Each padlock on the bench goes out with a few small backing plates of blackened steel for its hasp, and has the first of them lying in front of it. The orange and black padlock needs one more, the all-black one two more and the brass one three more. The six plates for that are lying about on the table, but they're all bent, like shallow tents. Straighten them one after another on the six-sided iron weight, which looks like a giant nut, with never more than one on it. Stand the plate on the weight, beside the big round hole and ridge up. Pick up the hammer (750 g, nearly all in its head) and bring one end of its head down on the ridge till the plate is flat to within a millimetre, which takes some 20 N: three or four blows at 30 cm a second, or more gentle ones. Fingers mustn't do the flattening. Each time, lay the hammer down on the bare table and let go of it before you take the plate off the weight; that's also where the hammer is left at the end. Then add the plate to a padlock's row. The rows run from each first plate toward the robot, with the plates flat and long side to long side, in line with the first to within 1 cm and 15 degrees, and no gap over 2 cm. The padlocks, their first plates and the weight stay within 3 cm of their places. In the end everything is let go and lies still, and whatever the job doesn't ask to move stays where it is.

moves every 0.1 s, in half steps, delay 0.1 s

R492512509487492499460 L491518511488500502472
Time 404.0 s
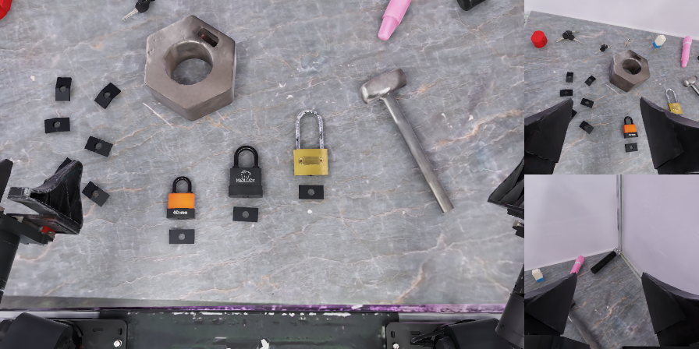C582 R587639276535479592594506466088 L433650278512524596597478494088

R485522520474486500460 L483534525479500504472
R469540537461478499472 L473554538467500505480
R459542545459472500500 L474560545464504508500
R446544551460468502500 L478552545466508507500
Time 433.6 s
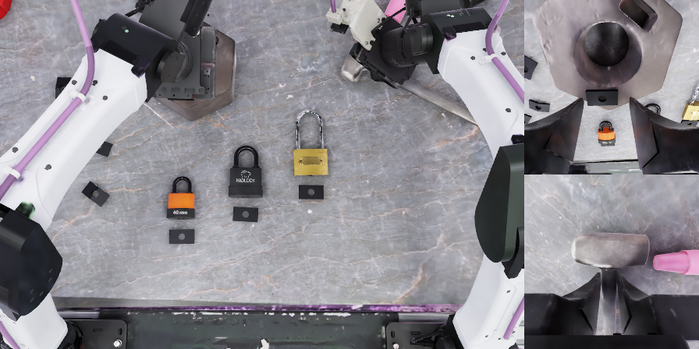C582 R549713328462590520545499589021 L469695315502594533600499496059

R493504456481496505490
R495502467484498502490
R498500475487500501490
R500500480491500501490
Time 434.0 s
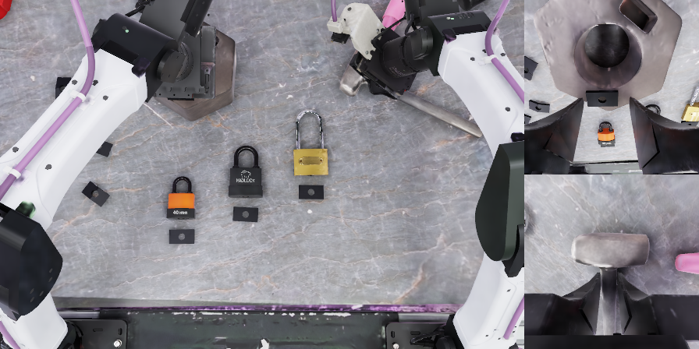C582 R548715324460591513544507590021 L469695315502594533600499497059

R500498489
R501498494
R502498496
R502498496
R502498496
hold
R501498498499500497527
R501498498499500497527
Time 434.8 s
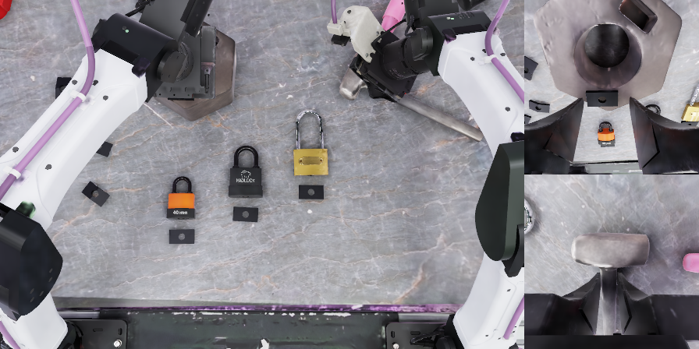C582 R548715322459591511544509590022 L469695315502594533600499497059

R500498500499500497525
R508506497
R511510496499502493500
R511510496499502493500
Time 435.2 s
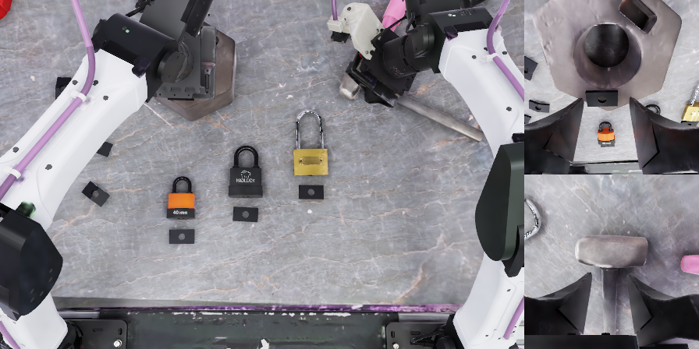C582 R547713322457590510543510590047 L469695315502594533600499497059

R510510498499502493500
R510482498501502494500 L499502497500500500494
R510454498 L499502497500500500494
R508454497 L501502498500500500475
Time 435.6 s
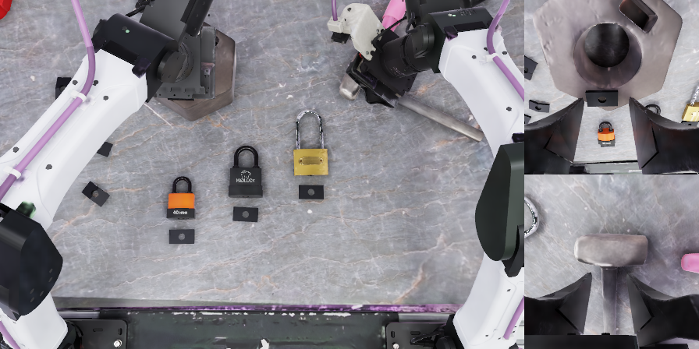C582 R547713322459590510543510590047 L469695315501594533600500497056

R506456502 L501496503502500501479
R504468506 L503496503503500499485
R503482503 L503496503503500499492
R503488503 L502496505503500499492
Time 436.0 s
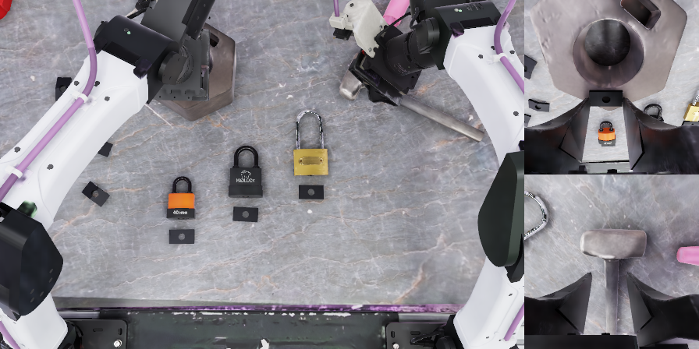C582 R548709322459591510543510590047 L468696315501595532600500496042

R502488505 L502496505503500499492
R501488507 L503474499
R501488507 L506450492
R500492504 L514434471
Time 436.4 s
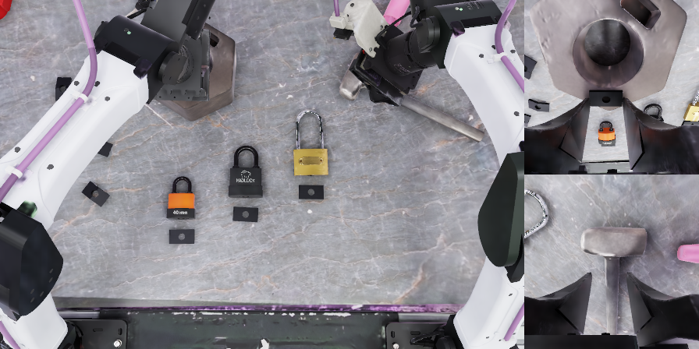C582 R548709322460591510544510589047 L469696314501595532600500496042

R501494503 L523418456
L529420436
L530424426505498498490
L526440420
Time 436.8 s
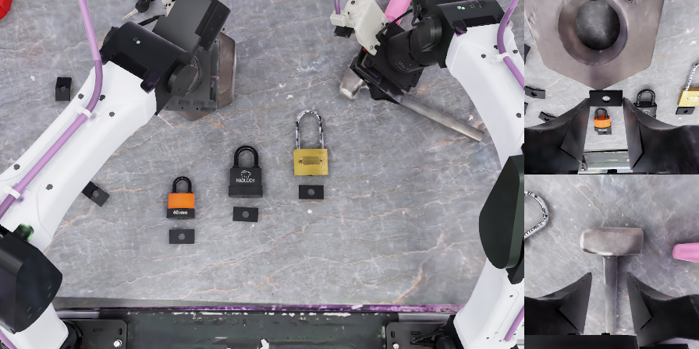C582 R548707322460591511544508590047 L473689308502595532600500494041

L521464411
L517482409499496502490
L519488410
L522490414
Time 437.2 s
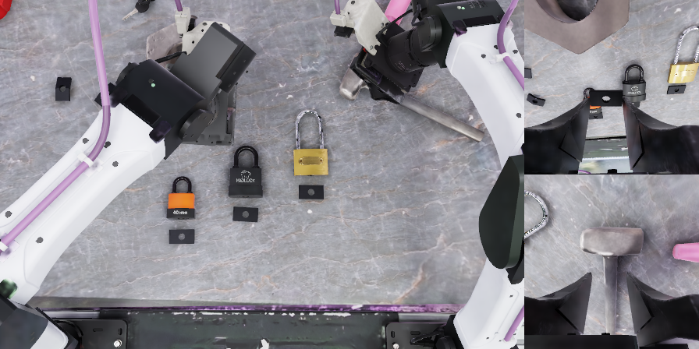C582 R548707322460591511544509590047 L479685294502595532600500492041

L524488419503494499490
L524492419503492499490
L523496421504492500490
L521500420504492500490
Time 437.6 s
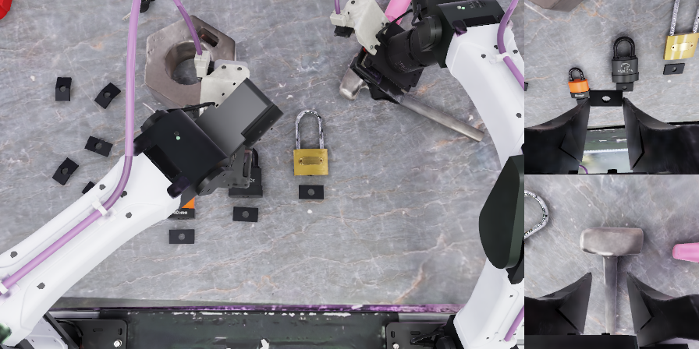C582 R548707322460591511544508590047 L485686281502595531600501491041

L521504422504492500490
L520510428505492498490
L520518433505492498490
L517534444506492496490
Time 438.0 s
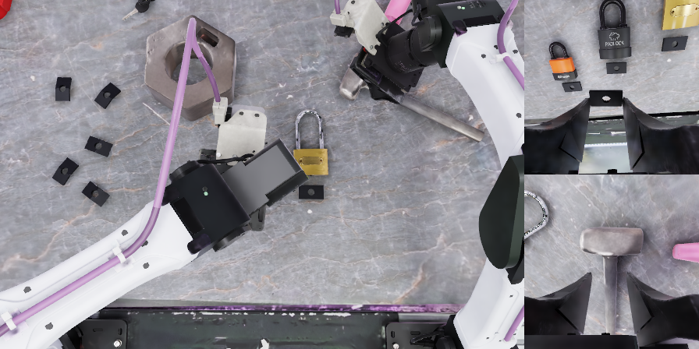C582 R548707322460591511544508590047 L489689267501595531599502490041

L517546455507492494490
L510558476507492494490
L509558495508492492490
L509544508508494492490
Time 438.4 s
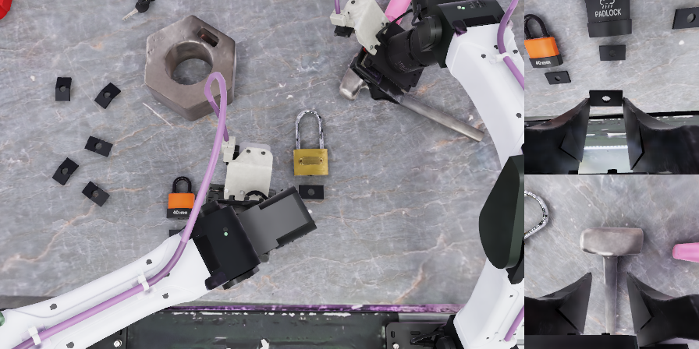C582 R548707322460591511544508589047 L490699258500595530599503490041

L511540516508496492490
L510538517506496496490
L506542516
L501540513
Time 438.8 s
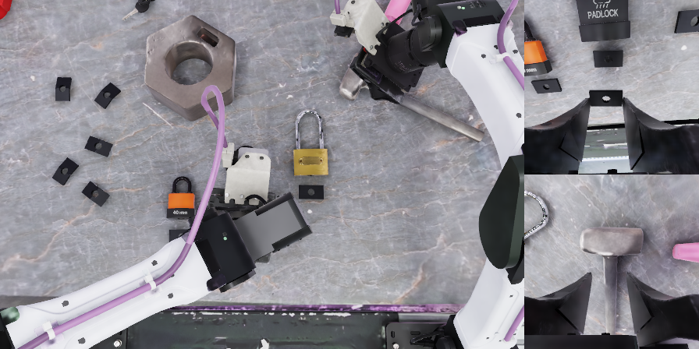C582 R548707322460591511544508589047 L491705258503595532600500491041

L499534513
L500522511
L499520513
L496522514
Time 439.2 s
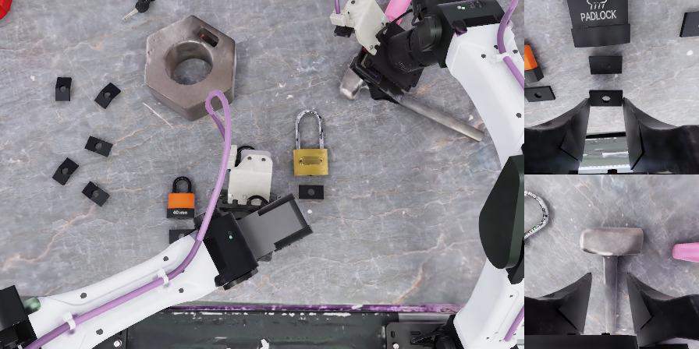C582 R548707322460591511544508589047 L492709259503595532600500491041

L493524512
L492526514
L492518514
L492512514
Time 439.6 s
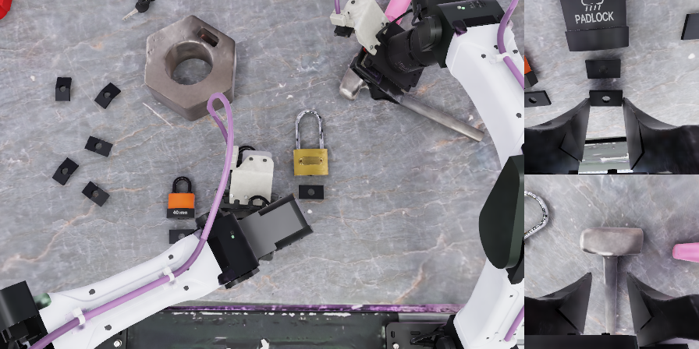C582 R548707322460591511544508589047 L493712259504594533600499491041

L491508511
L489506510
L487508510
L488506508
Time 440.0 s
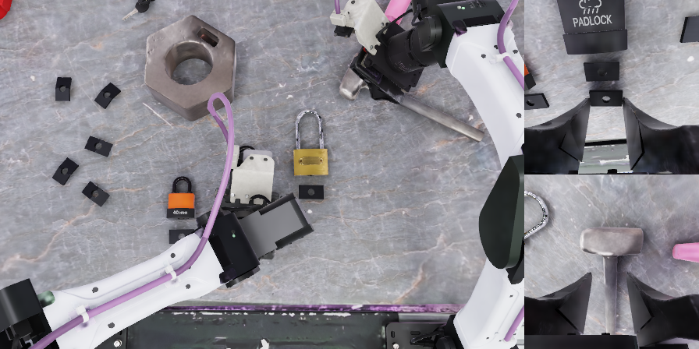C582 R548707322460591511544508589047 L493712259504594533600499492041

L491506505
L495502502
hold
hold
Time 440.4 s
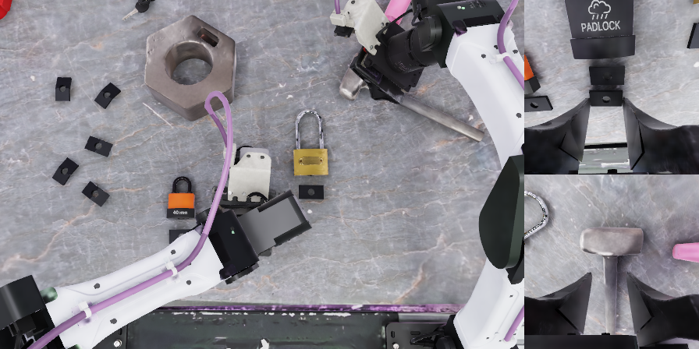C582 R548707322460591511544508589047 L492713260502594534600500493041

hold
L500502500
L500504500
L500504500500502500519
L500504500500502500519
L500502500500502500517
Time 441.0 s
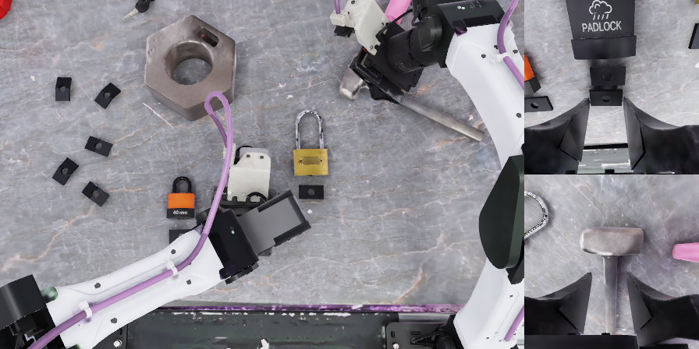C582 R548707322460591511544508589047 L491713260502594534600501493050

hold
hold
hold
hold
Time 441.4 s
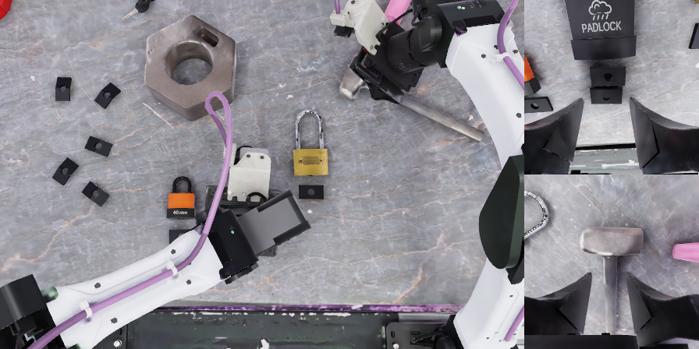C582 R548707322460591511544508589047 L491713260502594534600501492059

L501478498
L501454498
L501426498
L506398502
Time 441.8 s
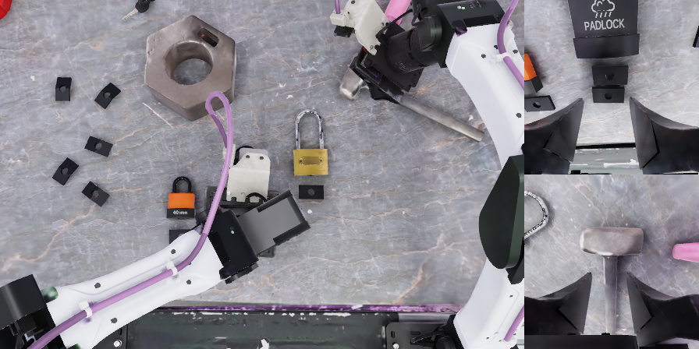C582 R548707322460591511544508589047 L490713260500594533600503492059

L491392516502502494500
L468402523502506494500
L436430531501508498500
L426450536498510499500
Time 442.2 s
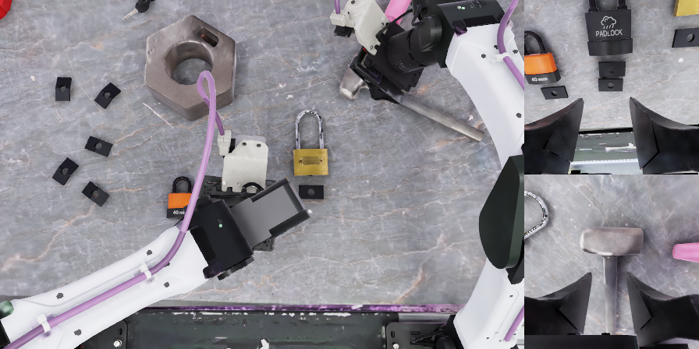C582 R548707322460591511544508589047 L489701264502594535600501492059

L423466532496514498500
L423478528494516499500
L427482527494518498500
L434482532497520497500
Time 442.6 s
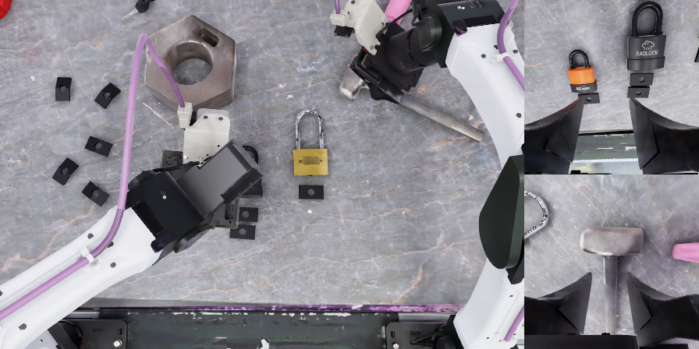C582 R548707322460591511544508589047 L475697271501594534600502491059

L437482534498520495500
L442482538499522493500
L443482541501522492500
L443484541502522490500
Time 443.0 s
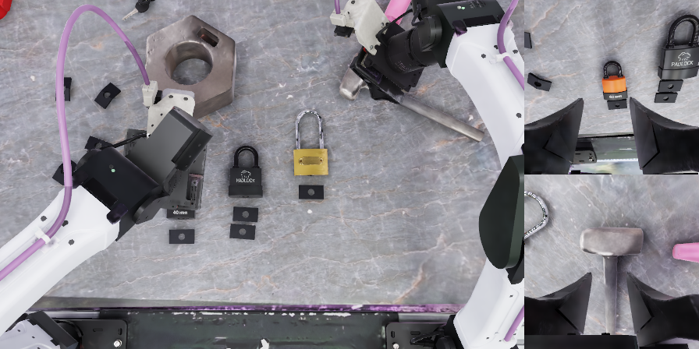C582 R548707322460591511544508589047 L462697278500595532599504487059

L443486541502522490500
L445486542502522490500
L448486545505522489500
L450488546505522489500
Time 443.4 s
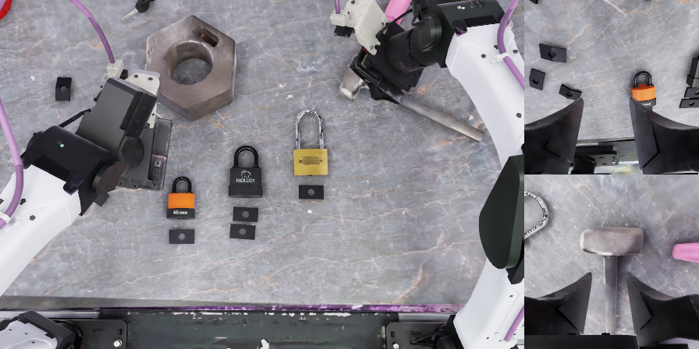C582 R548707322460591511544508589047 L450697285502595531598504483059

L449492548505522489500
L450496550504524491500
L451502553504524491500
L453506558504524491500
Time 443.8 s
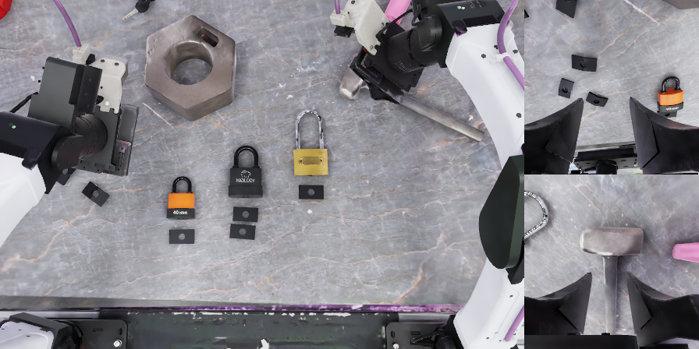C582 R548707322460591511544508589047 L437698290503595530598503478059

L466516559509522489500
L480524557511520490500
L499520543511518490500
L513526532509516489500
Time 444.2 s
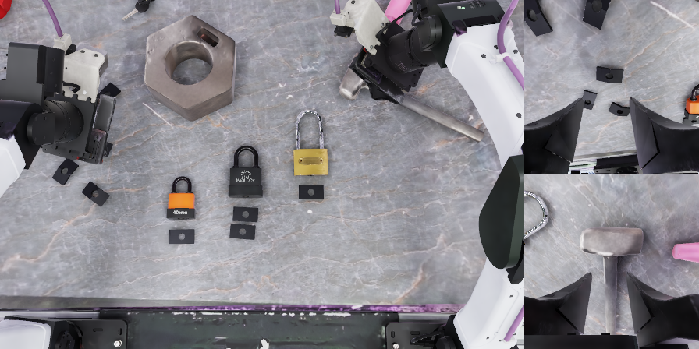C582 R548707322460591511544508589047 L428703296505596528596503473059

L518530519507514490500
L519534512505512489500
L519530511505510489500
L518522514507508490500
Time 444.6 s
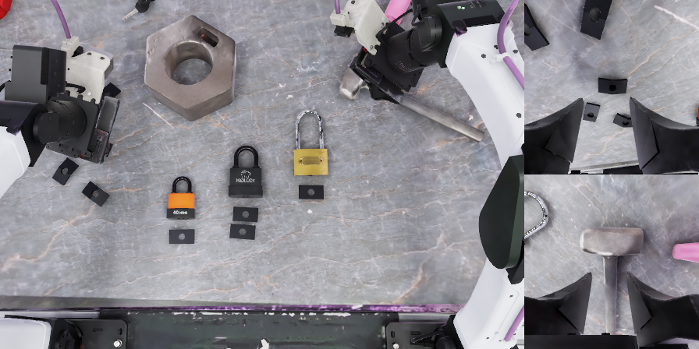C582 R548707322460591511544508589047 L428708297507596528595502468059

L518510514507506490500
L518508514507504490500
L517510512505504489500
L518514510504504491500
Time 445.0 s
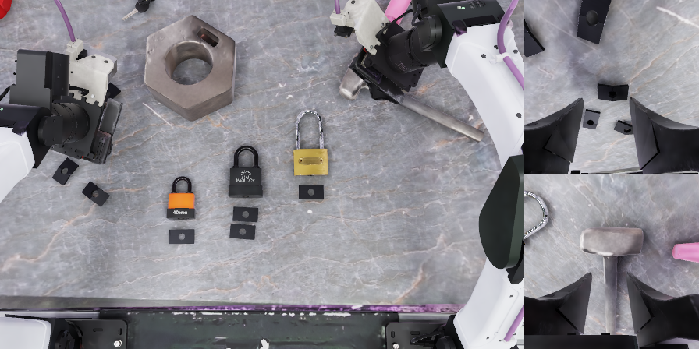C582 R548707322460591511544508589047 L428711298508595530594503467059

L517518507502504490500
L518514508504504491500
L518508508504504491500
L518504508504502491500
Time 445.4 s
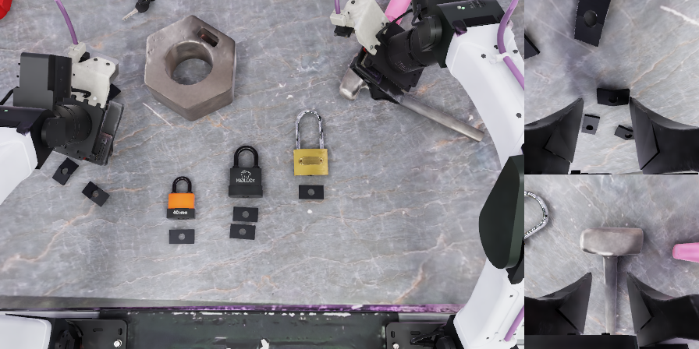C582 R548707322460591511544509589047 L428713298508595529594503466059

L518504508504502491500
L518504508504502491500
L518504508504502491500
L518504508504502491500
L517504507504502491500
L514504504501502492500
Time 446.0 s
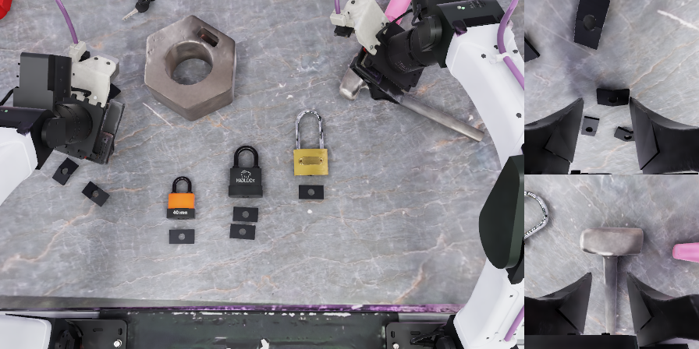C582 R548707322460591511544509589047 L429713299509595531594502466059

L511504500501502494500
L510504498
L508504497
L504504495
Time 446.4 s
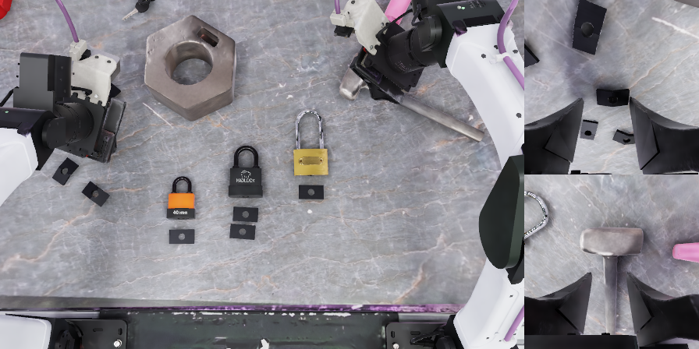C582 R548707322460591511544509589047 L430714299512594532594500465059

L502502494
L502494501
L502494501
L500494500
L500494500
L502492501
L502494501
L502494501
L507490503
L513486506
L514488508
L512492507
L511492509
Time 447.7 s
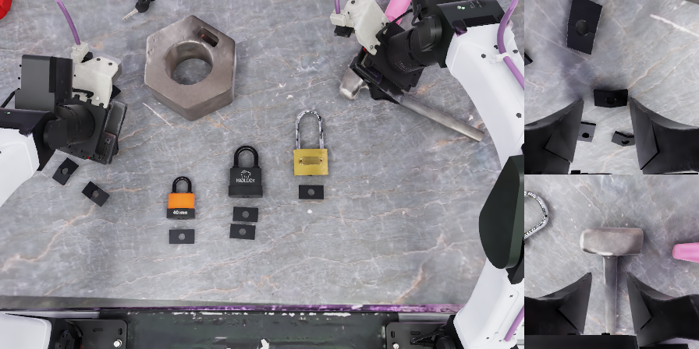C582 R548707322460591511544509589047 L430715299513594531594499465059

L509490508
L509490508
L508490508
L508490508
L506492507
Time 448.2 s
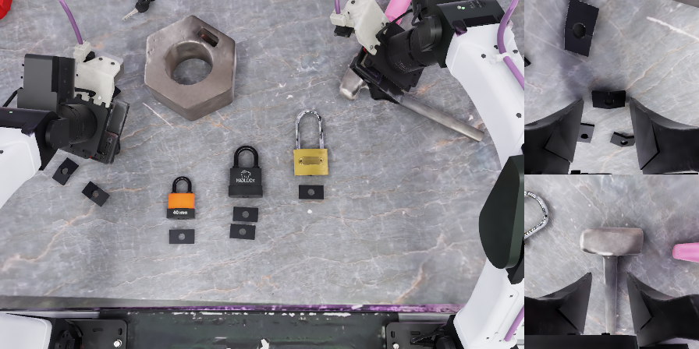C582 R548707322460591511544509589047 L431715299513594531593499465059

L502492505
L498492504
L497492503
L497492503
